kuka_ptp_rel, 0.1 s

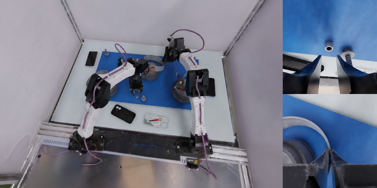R joints 7 145 124 -27 -21 6, 602 -156 59, 58 44 -69, 29 -90 -33, 5. L joints -38 133 112 -70 0 -44, 322 31 55, 1 -1 -100, 12 -99 1, 28. Camera -149 -25 937, 47 3 -88, 3 -100 -1

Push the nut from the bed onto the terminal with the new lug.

R: GRIP(0.0)
L: PTP_REL {A1 -0.02, A2 -0.01, A3 -0.95, A4 0.78, A5 0.00, A6 -0.02}
